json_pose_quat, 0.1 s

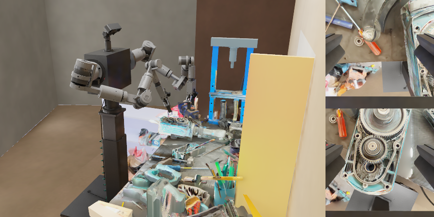R 338 115 230, 35 22 -91, 40 -91 -7, 74. L 450 270 208, 1 0 -100, -6 -100 0, 74. Camera 932 -1680 925, -32 88 -34, 94 34 0
{"right": {"position": [0.338, 0.115, 0.230], "rotation": [0.076, -0.957, -0.195, -0.200], "gripper": 0.074}, "left": {"position": [0.450, 0.270, 0.208], "rotation": [0.001, -1.000, 0.029, -0.004], "gripper": 0.074}}

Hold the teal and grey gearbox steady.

{"right": {"position": [0.337, 0.115, 0.230]}, "left": {"position": [0.450, 0.273, 0.206], "rotation": [0.002, -1.000, 0.027, -0.003]}}
